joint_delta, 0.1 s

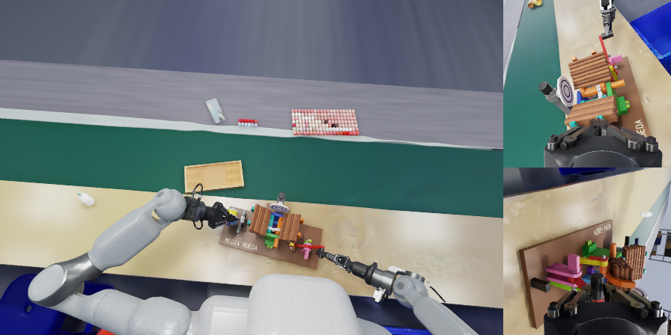R joints -16 -20 -66 120 -59 24 32, 273 -230 148, 40 79 -47, 8 48 87, 19. L joints 4 -14 29 -123 -28 11 56, 356 100 237, 10 -72 -68, -91 21 -36, 0. Camera 69 37 1256, 44 2 -90, 8 -100 1

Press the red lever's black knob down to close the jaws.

R495507490475485496518481
